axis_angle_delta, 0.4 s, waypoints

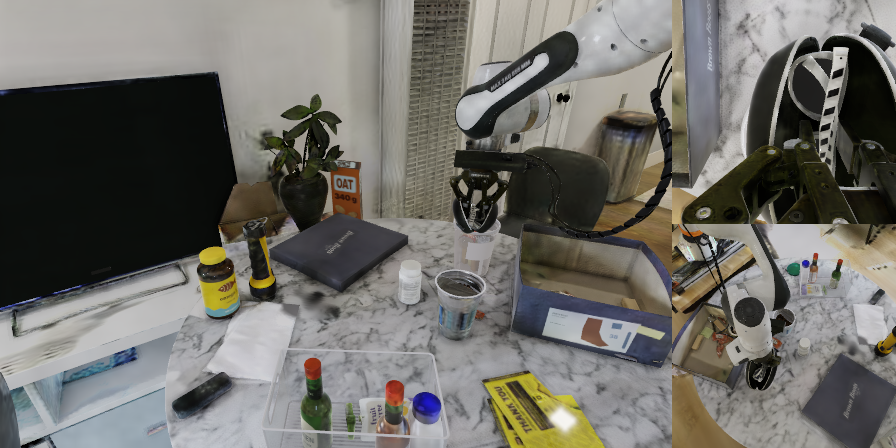R 676 -259 175, 0 0 -100, 90 43 0, 24. Camera 280 603 606, 64 -62 -45, -71 -71 -3

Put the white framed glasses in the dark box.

position: -0.2 0.1 0.2; rotation: 0.96 0.21 -0.18 0.2; gripper: 0.0
